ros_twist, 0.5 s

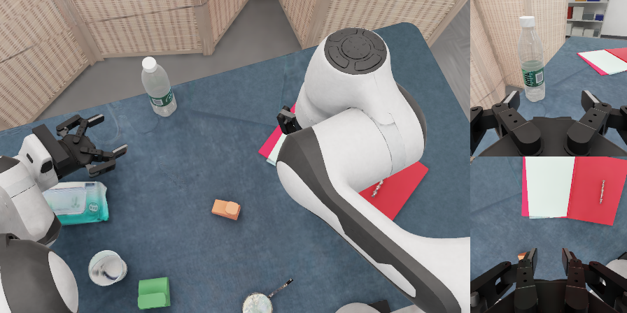R 376 -192 302, 0 1 -100, -72 -70 -1, 35. L 558 183 147, 41 -84 -37, -90 -44 -1, 85. Camera 154 0 1050, 30 -7 -95, -24 -97 0

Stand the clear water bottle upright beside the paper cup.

right_twist: {linear: {x: 0.000, y: 0.000, z: 0.000}, angular: {x: 0.00, y: 0.00, z: 0.00}}
right_gripper: {position: 0.035}
left_twist: {linear: {x: 0.074, y: -0.038, z: -0.017}, angular: {x: -0.03, y: 0.00, z: 0.17}}
left_gripper: {position: 0.085}
